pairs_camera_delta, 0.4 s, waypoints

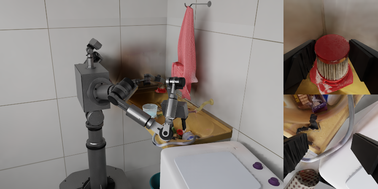R 213 187 1469, 22 87 44, 83 7 -55, 72. L 182 -114 2323, 47 15 87, 85 18 -49, 52. Camera 795, 0 -94 -34

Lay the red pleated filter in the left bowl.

L: position x=-29 y=-4 z=-46 rotation rx=-16.9 ry=-5.1 rz=+3.7 grip=-40
